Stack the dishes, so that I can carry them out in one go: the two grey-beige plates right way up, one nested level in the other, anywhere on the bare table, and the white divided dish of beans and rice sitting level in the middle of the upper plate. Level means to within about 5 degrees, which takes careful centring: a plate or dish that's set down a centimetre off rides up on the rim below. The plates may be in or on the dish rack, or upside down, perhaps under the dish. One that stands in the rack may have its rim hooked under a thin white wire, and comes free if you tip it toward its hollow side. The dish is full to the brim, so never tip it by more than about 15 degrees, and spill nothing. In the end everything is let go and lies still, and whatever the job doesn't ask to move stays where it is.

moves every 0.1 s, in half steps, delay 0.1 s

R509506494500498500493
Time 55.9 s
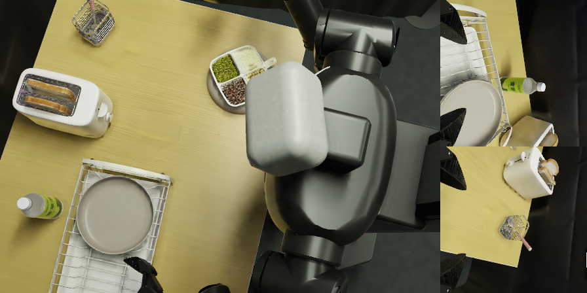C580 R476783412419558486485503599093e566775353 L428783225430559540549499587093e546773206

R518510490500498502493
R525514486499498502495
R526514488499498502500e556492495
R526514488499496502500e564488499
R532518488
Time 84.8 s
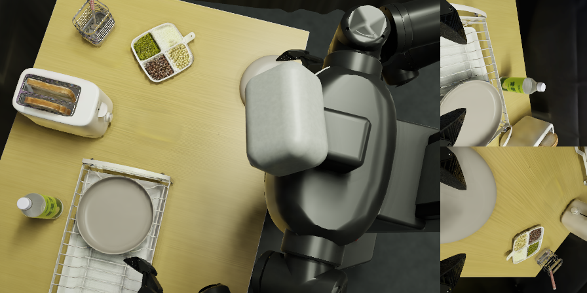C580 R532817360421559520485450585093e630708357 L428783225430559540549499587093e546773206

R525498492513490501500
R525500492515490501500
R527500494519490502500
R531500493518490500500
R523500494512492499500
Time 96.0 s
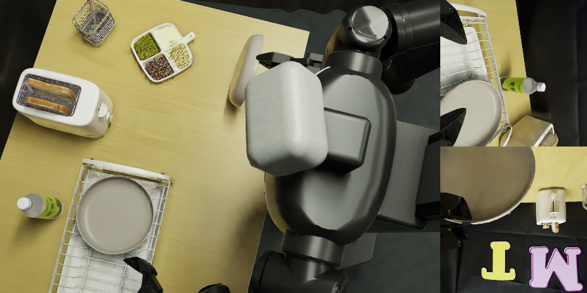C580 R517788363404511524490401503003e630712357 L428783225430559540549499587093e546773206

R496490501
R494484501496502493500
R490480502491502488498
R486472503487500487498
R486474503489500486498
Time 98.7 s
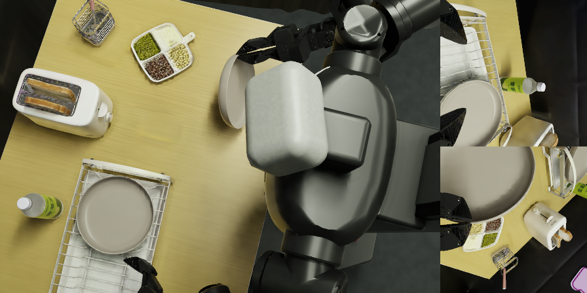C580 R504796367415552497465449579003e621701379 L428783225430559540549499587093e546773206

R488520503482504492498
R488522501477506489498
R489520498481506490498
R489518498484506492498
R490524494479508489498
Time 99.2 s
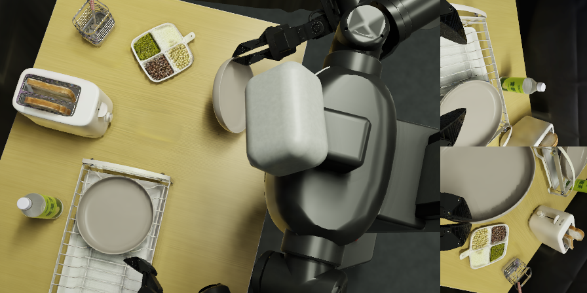C580 R502801367420559491466467588003e619706381 L428783225430559540549499587093e546773206

R493522496483506488498
R490520494483506490498
R488522493481508488498
R490520494481506490498
R490520494483506490498
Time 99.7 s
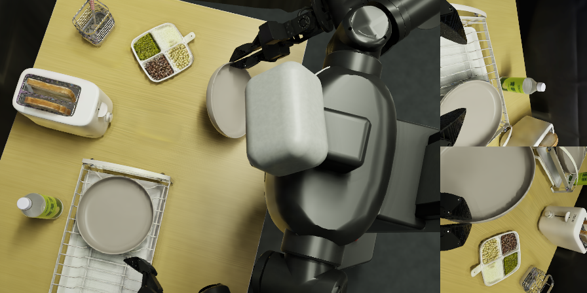C580 R500808366426566485470487594003e616711385 L428783225430559540549499587093e546773206

R493526496482508486498
R490520494483508488498e489528507
R492520492485510487498e489530505
R493524489484512485498
R492518492487510487498
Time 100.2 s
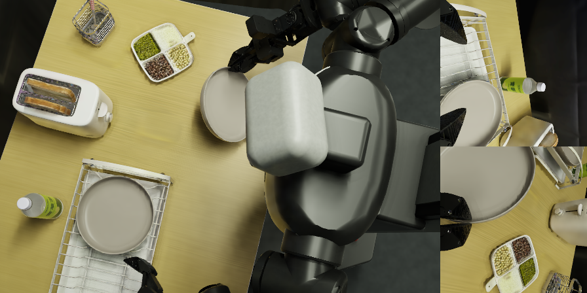C580 R499814364434572480477506597003e613717388 L428783225430559540549499587093e546773206

R492518494487512487498
R493522489484514483498
R494520491487510487498
R492516492489510486498
R495524489486514483498
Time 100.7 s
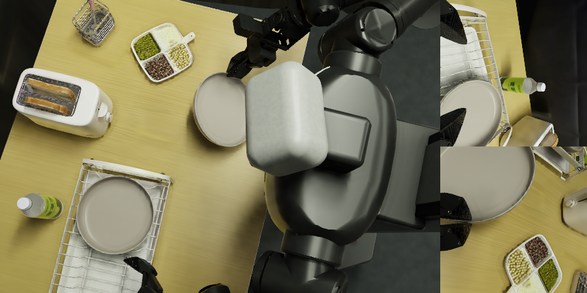C580 R499820361442578477490521597003e607723391 L428783225430559540549499587093e546773206

R491516490489510488498e482530502
R494516491490514486498e482534500
R495518487487520480498
R493512489491512488498
R493512489493512487498
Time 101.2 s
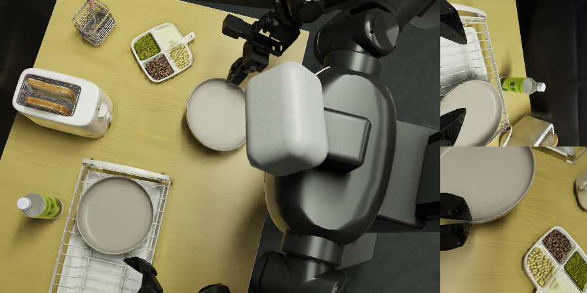C580 R499825358452584475506531595003e601731393 L428783225430559540549499587093e546773206

R500518482491520478498
R497510486493512487498
R493508487493512489498
R500514484492520481498
R496510484493514487498
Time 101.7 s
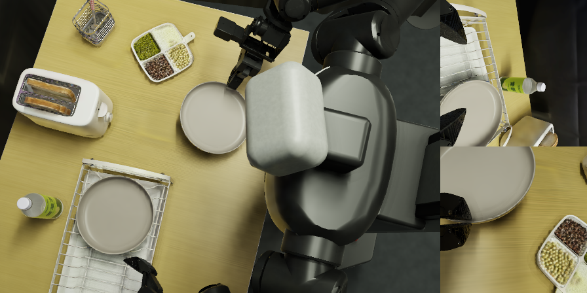C580 R499828355461589476525535590003e596737393 L428783225430559540549499587093e546773206

R494506485495514489498
R498508484496518484498
R497506480495516487498
R497504488498508492498
R497502488498510492498
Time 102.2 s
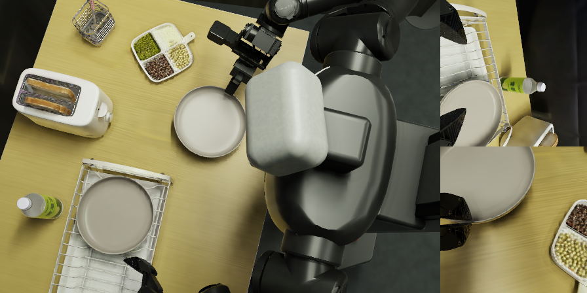C580 R499830352469592478540534585003e592743391 L428783225430559540549499587093e546773206

R497502486498514490498
R498502484498514490498
R499502486498512492498
R499502488499508494498
R499500488499506494498
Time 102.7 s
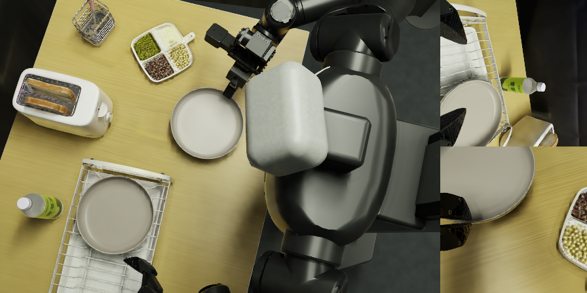C580 R499830349475595480552531580003e590747389 L428783225430559540549499587093e546773206

R497500488498508492498
R497500488498510492498
R497502488499510494498
R499502488499510494498
R499500486498508492498
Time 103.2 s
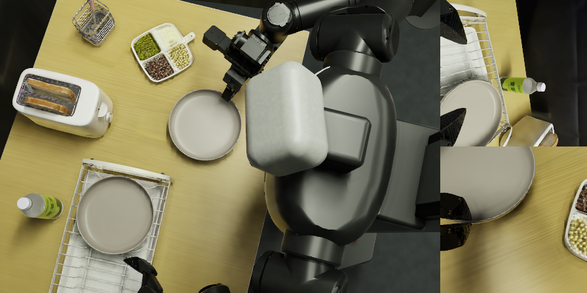C580 R499831347479596482560527576003e589750387 L428783225430559540549499587093e546773206

R497498488497504497498
R497504495
R500508498
R502510500
R501510496
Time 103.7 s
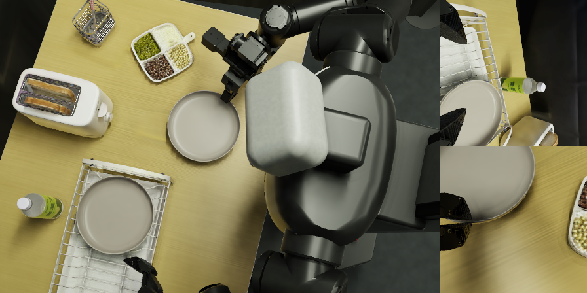C580 R499831346481596481562527574003e588752386 L428783225430559540549499587093e546773206

R501506498500502498522
R499500496500500500522
R498498499500500500518
R500500498500500500507
hold
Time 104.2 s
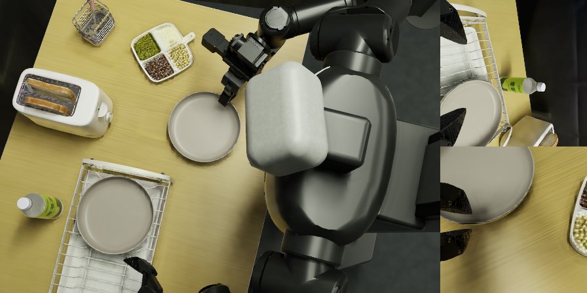C580 R499832346481596482562526574023e588752385 L428783225430559540549499587093e545773206

hold
hold
R502490501 L500502502496506501500
R505478505 L499506502490514500500
R504470509 L499510502488518501500
R504472509 L499510502488516501500
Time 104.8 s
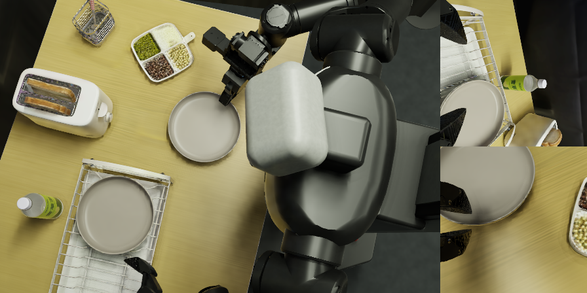C580 R499829346481596481563526573024e589751386 L428783226431560542554503584093e545772202

R503474512499496502500 L500512502488518501495
R502476516499494504500 L501512504484524502495
R500480518501496504500 L500514502485522499495e493474446
R498482519498492509500 L500514502484524500495e489472443
R495484522496488511500 L498514499480526503500
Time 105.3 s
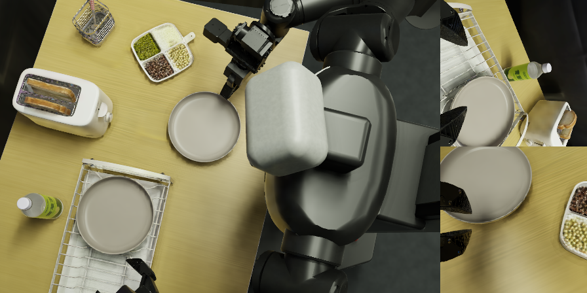C580 R500823349479595479559529575024e590747389 L427786227439564547569514572088e544767192

R497492523499492506500 L500512500486518501500
R493500524500492508500 L500514500488518501500
R489502525498486511500 L499512504486524501500
R492504529498488511500 L500512500486520501500
R490502529499490513500 L500512502486522503494
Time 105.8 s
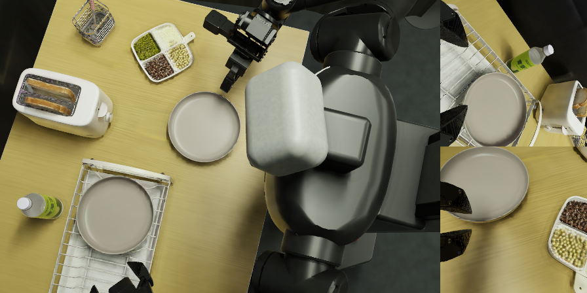C580 R498822353472593474547537580024e591742393 L427788228446569549580524555086e541762183

R490504529499488513500 L500514502484524504494
R490502527500488510500 L500514498486520501495
R490502529500488510500 L500512500488522501495
R488502529499488515500 L499514502486524503500
R490502527501490512500 L498514500486520503500
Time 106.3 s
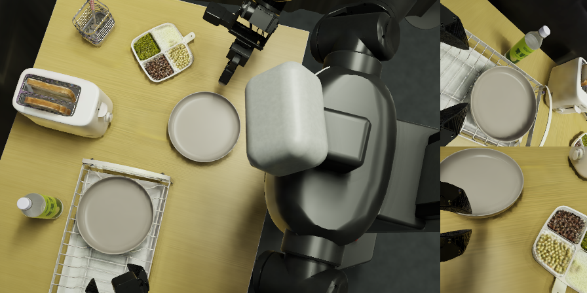C580 R495822359465588469533543584024e592739394 L426790229454573551588532534079e538757176

R491502525501490512500 L500514502486522503500
R490502527499488515500 L500512502486526503500
R492502527501490512500 L500512498488522503500
R491502525501490512509 L498512499488522503494
R489502525501488514509 L499512502486526503494
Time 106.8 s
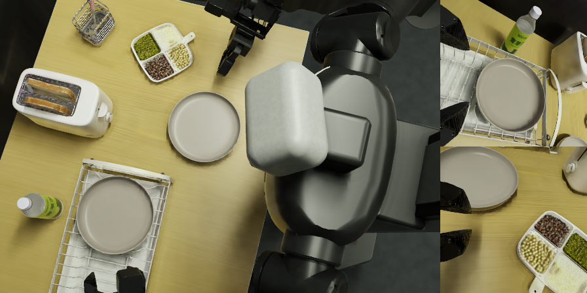C580 R492822365458584465518546587025e593738394 L426792230462577552592538512077e533752170

R491504525503490512507 L498510500488520503495
R493502524501490512511 L498510499489520505495
R491502525502490516509 L498512500487526505500
R494504526503492512507 L498510499488522503500
R495504522501490512509 L496510501489522505500
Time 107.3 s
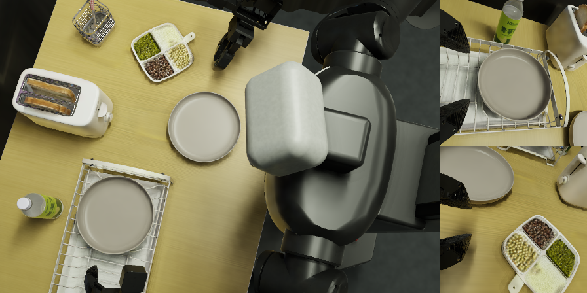C580 R489823371450578462504546589039e594736395 L426795231469581551590542488070e527746166

R490504527504488516507 L497510503489526505500
R497506521503492512505 L498510499491522504500
R496506519503492512500 L498510499491522504494
R491504525504490516500 L498512500489526505494
R495506522503492514500 L496508499489522505495
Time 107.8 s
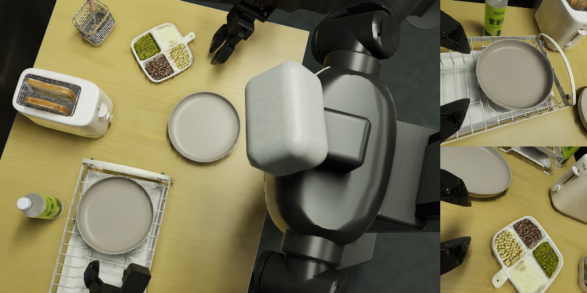C580 R486823377444571459489543589047e595735395 L426797231477584549583543465067e520741164

R497506521503492514500 L494508499489522505500
R493506522504490516500 L497510503489526507500
R495506522503492512500 L496510499491522504500
R493506522503494514500 L496510499491522504495
R489504525506492517500 L496510501491526506495
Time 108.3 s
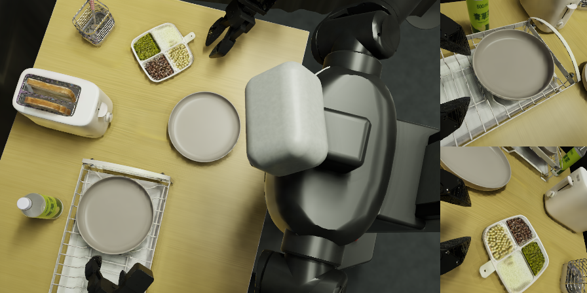C580 R484823382438565456476538589047e595735395 L425799232483587546572543445063e512736162

R494506520505494511500 L496508499493522504500
R492504520503494514500 L496510499491522504495
R488502526505492519500e496526484 L496510501489526507500
R493506522505496513500 L496508501491522504500
R490504521505496513500 L496508499493522504500
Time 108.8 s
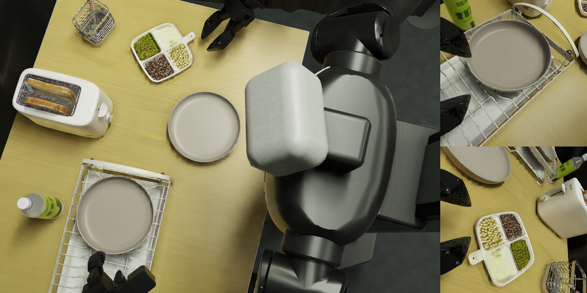C580 R481824388432557454465530589047e594739393 L425801233489590543555541428057e505733163

R489500521506494517500 L494508501493524506500
R493506522505496513500 L494508501493522506500
R492504520505496511500 L497506503493520504495
R490502519505496513500 L497506503495520503495
R492502518505496513500 L495506505495518503500
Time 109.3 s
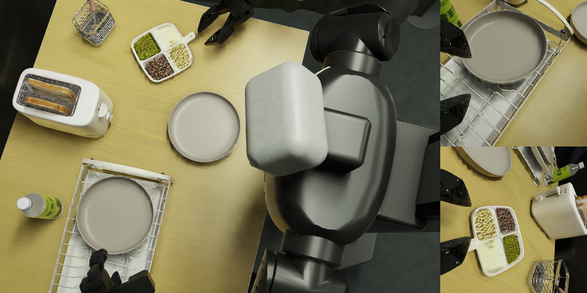C580 R479824392427550454458520588047e592744390 L425803233493592538538538416054e498735167

R493504516504498509500 L497506503495516503500
R493502516504498509500 L497506505497516503500
R495502512504498509500 L496506501497514503500
R495504512504498507500 L497504503497512503500
R494502510502498508500 L499504502497510503500
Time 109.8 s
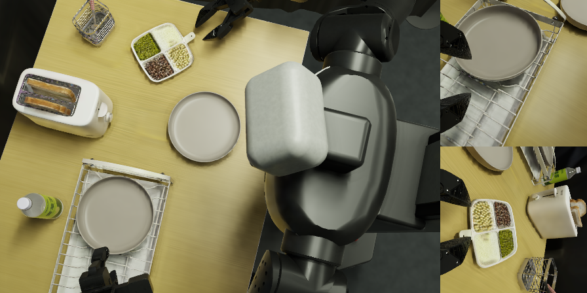C580 R478824396424545454454512588047e589748388 L424804233496593536524536410052e494737170

R495500512502498508500 L499504502499510502500
R496502509503498505500 L498504500498510500500
R496502507 L498504500498506500500
R497502507501500504500 L499504502499506502494
R497502507501498506500 L500504502499510502494
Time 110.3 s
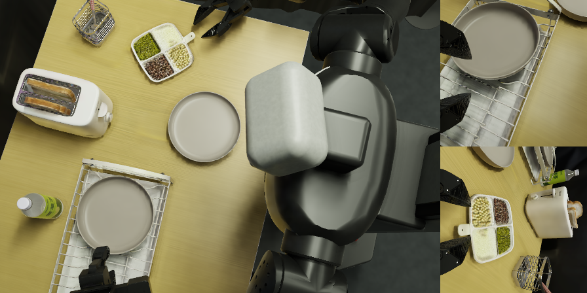C580 R476824398422542454452507587047e587751388 L424805233497594534516534407051e491738172

R496502509503498505500 L499504502498510500495
R494500510504498507500 L497504503496508501500
R496500509502498508500 L499504502497510503500
R496504509501500506500 L499502502499510502500
R496502509503500505500 L499502502498508500500
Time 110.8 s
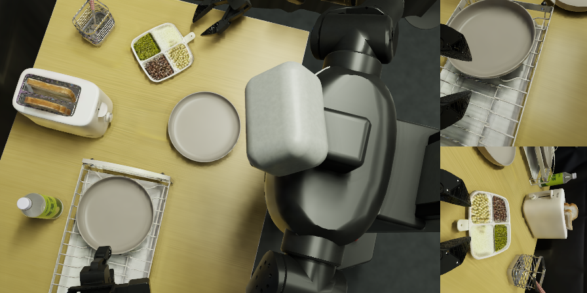C580 R476824400421539453450502587047e584754386 L424806234498595532507532405046e489738174

R496502507503498505500 L499504502498508500500
R497502505 L499504502498506500500
hold
hold
hold
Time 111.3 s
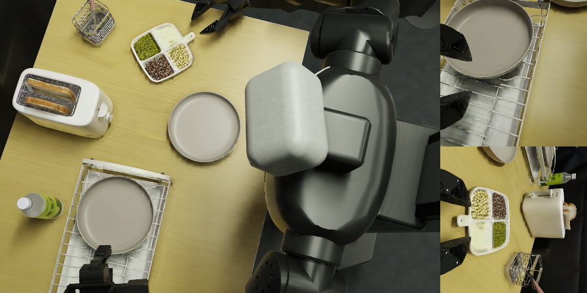C580 R475825401420537453450500586047e581756386 L424806234499595531503531405046e487739176

hold
L502524510500500500491
L503548522500500500491
L506554525502500500485
L503550522502500500489
L501538514500498500484
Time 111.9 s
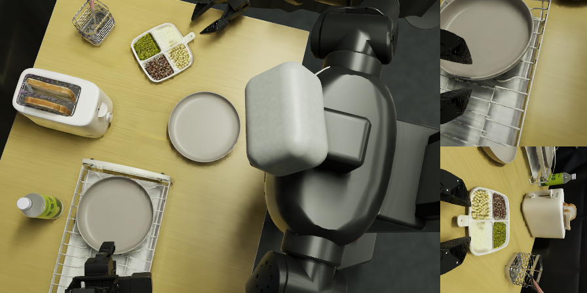C580 R475825401420537453449500586047e581756386 L424815237499595530502530405034e487743179

L501528514502498500489
L500516508502500500482
L501510504500500500486
L499504502500500500482
L499500504502500500488
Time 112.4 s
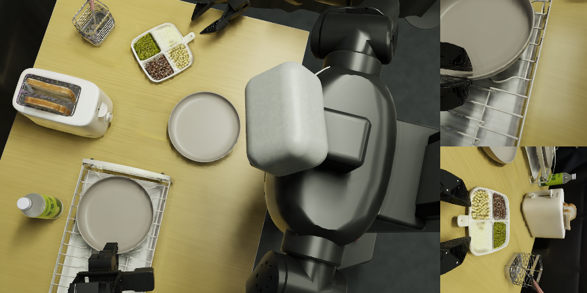C580 R475825401420537453449500586047e581756386 L424821239499595530503530405010e487746182

L500500502502500500495
L500498502500500500495
L500498502500500500495
L498486500
L498474500
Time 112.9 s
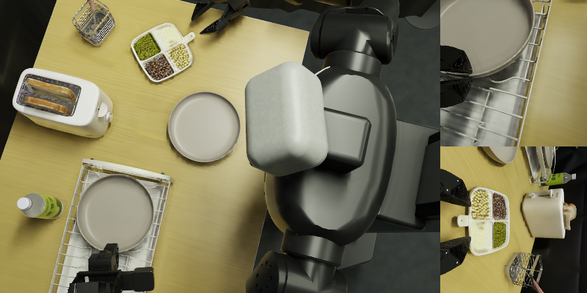C580 R475825401420537453449500586047e581756386 L424820239499595531503531405006e487745181

L499458494
L500448490
L503438487
L505432486
L512430489
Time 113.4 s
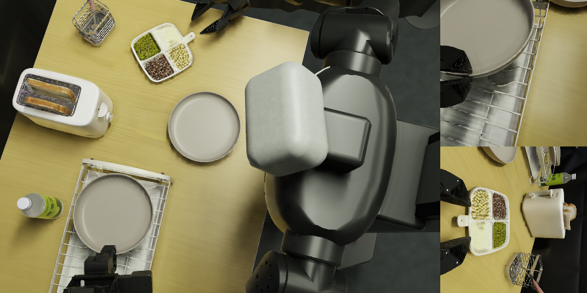C580 R475825401420537453449500586047e581756386 L425809238500595531503531405006e488741178

L516430488
L510458491
L501486496
hold
hold
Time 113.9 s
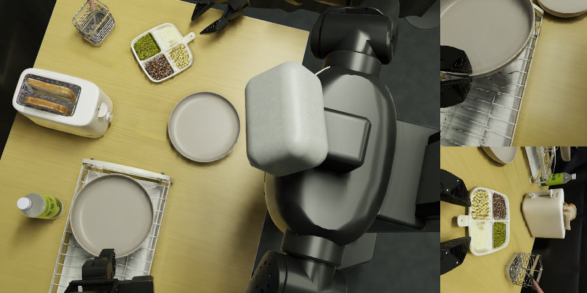C580 R475825401420537453449500586047e581756386 L427798237499595531503531405006e489736172

hold
L517486521
L535474543500502500495
L543468553500506502495
L531478534
L531488536500504500495
L537494545
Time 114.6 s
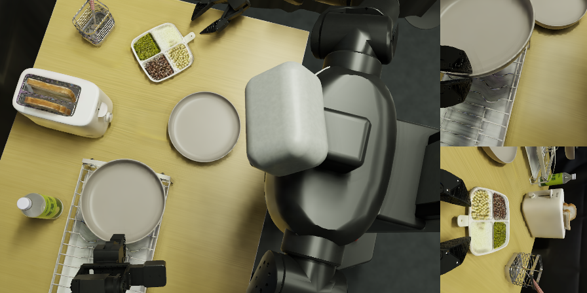C580 R475825401420537453449500586047e581756386 L434793246499595531501531405006e491736171

L548494563500506500495
L534498541
L534500541
L538502549500502500495
L550504562502506500495
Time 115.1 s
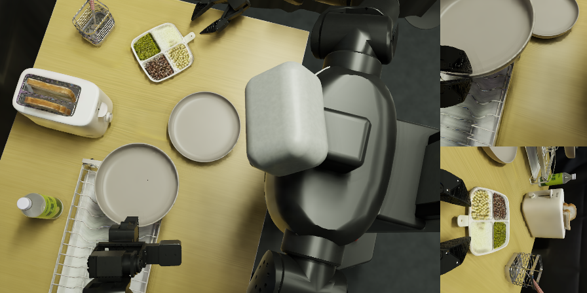C580 R475825401420537453449500586047e581756386 L443792257500595530499530405006e491739173

L535502543e496504507
L537502543500504500495e494502508
L538502547499504502495
L549504560500506502495
L535502545
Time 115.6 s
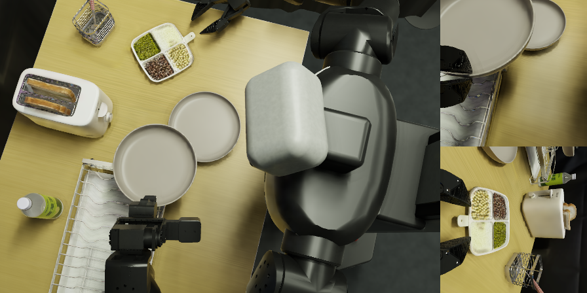C580 R475825401420537453449500586047e581756386 L453793269500595530496530405006e491744177

L535504545502504500495
L539506550500504500495e487512524
L550508562502506500495e484514528
L530504538
L531512536
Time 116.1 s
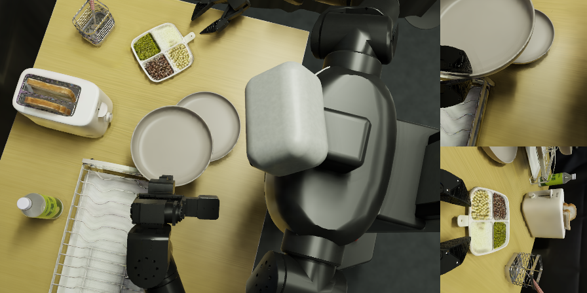C580 R475825401420537453449500586047e581756386 L462795281501595530493530405006e489749183

L533522544500502500495
L544524549e493520530
L539534544500504498495e494514526
L532544542
L531542536500504500495
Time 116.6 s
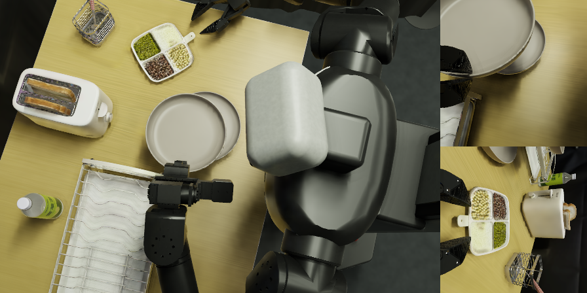C580 R475825401420537453449500586047e581756386 L470801292501595530491530405006e488754190

L530548530
L525554529
L526554525
L516532515e498504509
L511526512e496502507
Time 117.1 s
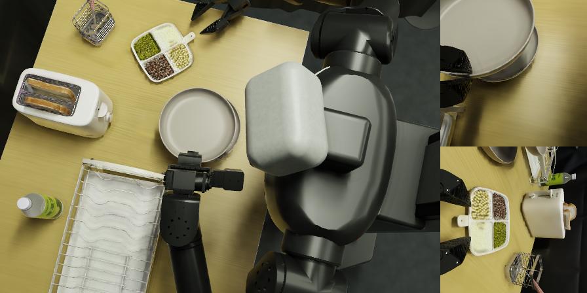C580 R475825401420537453449500586047e581756386 L476813299501595530490530405006e491759195

L507526511
L509528512
L511522510
L508518508500502500495
L506514507
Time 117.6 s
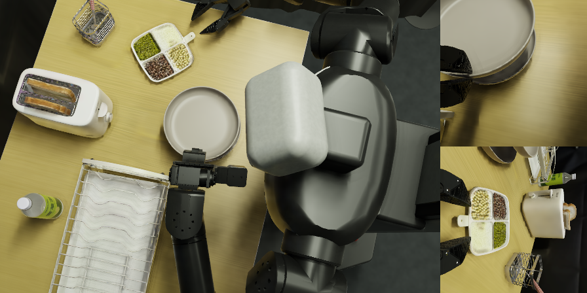C580 R475825401420537453449500586047e581756386 L478818301501595530490530405006e491761197

L503512505
L503512505
L505512505
L505512505
L503510505
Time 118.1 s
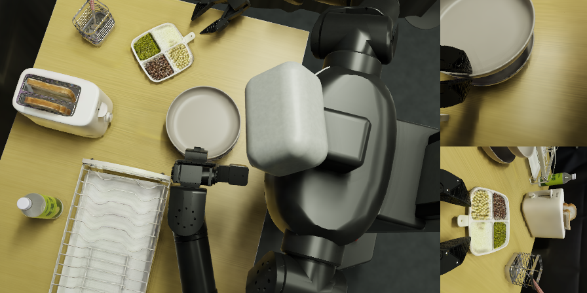C580 R475825401420537453449500586047e581756386 L479821303502595530489530405006e492761198

L503506503
hold
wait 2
L500514500498498499495
L500524500
L500526498496498499495
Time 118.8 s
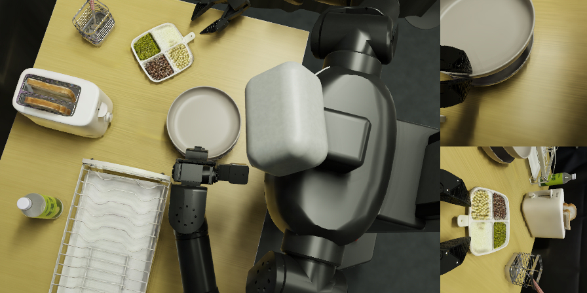C580 R475825401420537453449500586047e581756386 L479823303502596530490530405006e492762199

L501522498
L502516500
L500514500
L500512500
L500512500
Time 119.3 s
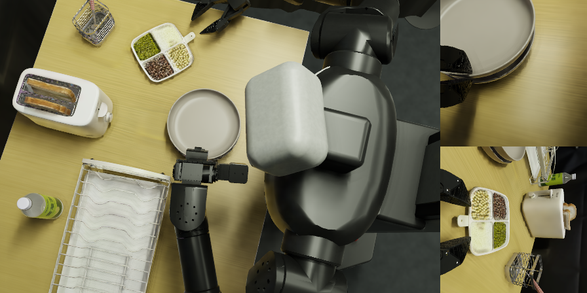C580 R475825401420537453449500586047e581756386 L479828303502596528490528404006e493763200

L502510500
L502502500500500500519
L502494500500500500519
L500494500500500500516
L498496500500498500506
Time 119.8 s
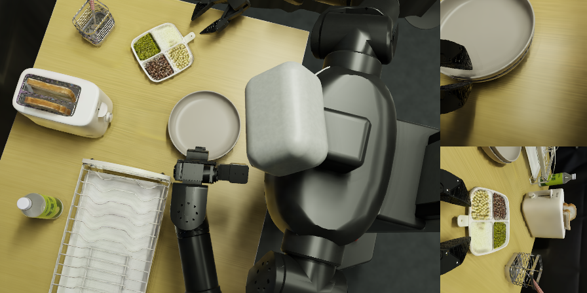C580 R475825401420537453449500586047e581756386 L480829303502596528490528405020e493763200

hold
hold
hold
R495510497 L499486496
R490520494 L498476492
R488526491 L498472490
